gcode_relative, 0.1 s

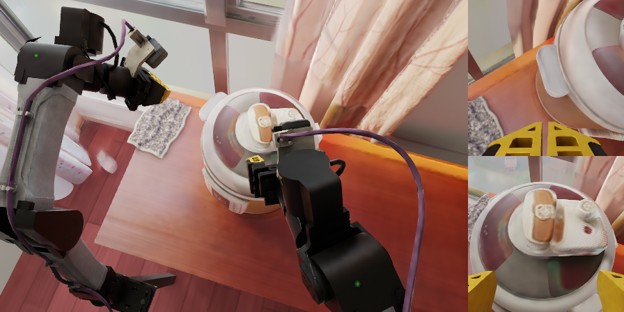R 346 -24 360, 71 35 -61, 45 -89 2, 70. L 443 251 300, 44 -59 -68, -59 -76 27, 0. Camera 151 -2 839, 34 11 -93, 31 -95 0

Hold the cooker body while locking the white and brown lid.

T1 G91 G1 X-0.1 Y0.1 Z1.1
T2 G91 G1 X-0.1 Y0.1 Z0.5 A0.1 B-0.2 C0.0 S0.0
